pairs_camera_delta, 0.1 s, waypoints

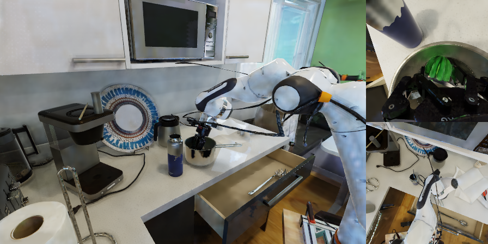R 54 169 963, -41 91 5, -15 -12 98, 69. Camera 551, 0 -93 -36

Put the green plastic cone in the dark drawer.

position x=+2 y=+2 z=-5 rotation rx=+0.1 ry=-0.1 rz=+0.2 grip=-40
